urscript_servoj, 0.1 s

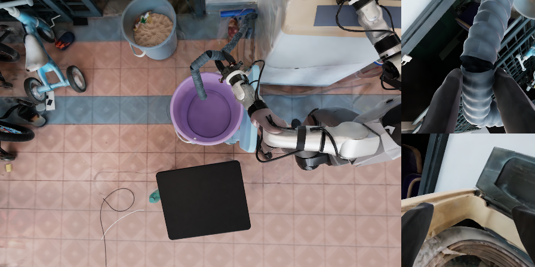R joints -49 -15 -3 36 -5 -12 1, 473 -140 907, 98 13 16, 8 -95 31, 83. L joints -59 66 -83 28 31 23 14, 413 311 832, 96 6 -27, -24 69 -68, 30. Camera 138 462 1704, 7 3 -100, -42 -91 -6
servoj([-0.8534, -0.2551, -0.0466, 0.6232, -0.0943, -0.2023, 0.0258]) # right
rq_move(0) # right
servoj([-1.0224, 1.1484, -1.4442, 0.4817, 0.5376, 0.3983, 0.2517]) # left
rq_move(164) # left

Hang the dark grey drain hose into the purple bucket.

servoj([-0.9253, 1.0595, -1.4433, 0.5657, 0.4990, 0.3907, 0.3321]) # left
rq_move(254) # left
